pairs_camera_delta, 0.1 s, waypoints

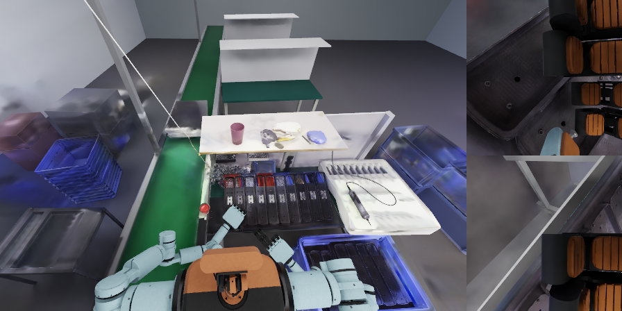R 208 538 1106, -4 29 96, 31 91 -26, 145, tips -79 -43 124, -126 -204 92, -100 -217 86, -14 -82 62, 5 -92 53. L 42 411 1219, -7 48 87, 28 -83 48, 11, tips -72 86 97, -69 108 104, -45 113 101, -12 83 63, 8 92 53. Camera 1219, 0 -69 -73

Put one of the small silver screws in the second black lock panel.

R: position x=+0 y=+0 z=+0 rotation rx=-0.1 ry=-0.1 rz=+0.2 grip=+1 thumb thumb_x=+0 thumb_y=+0 thumb_z=+0 index index_x=+0 index_y=+0 index_z=+0 middle middle_x=+0 middle_y=+0 middle_z=-1 little little_x=+0 little_y=+0 little_z=+0 | L: position x=+1 y=+1 z=+1 rotation rx=+0.1 ry=+0.0 rz=+0.0 grip=+1 thumb thumb_x=+0 thumb_y=-1 thumb_z=+1 index index_x=+0 index_y=+0 index_z=+0 middle middle_x=+0 middle_y=-1 middle_z=+0 ring ring_x=+0 ring_y=-1 ring_z=-2 little little_x=+0 little_y=+0 little_z=+0
